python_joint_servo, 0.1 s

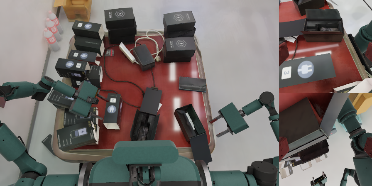R joints 134 -47 61 80 109 -103 -58, 293 -387 111, -32 76 -56, -92 -10 39, 85. L joints -60 67 90 -114 -32 -57 -40, 359 186 247, -20 -74 -64, -96 27 0, 86. Camera -38 11 1183, 46 0 -89, -2 -100 -1
right.servo_j([2.345, -0.816, 1.058, 1.392, 1.899, -1.803, -1.019])
right.gripper.move(0.085)
left.servo_j([-1.052, 1.177, 1.579, -1.994, -0.556, -0.997, -0.698])
left.gripper.move(0.086)

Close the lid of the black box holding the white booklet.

right.servo_j([2.328, -0.819, 1.045, 1.341, 1.937, -1.808, -0.927])
right.gripper.move(0.086)
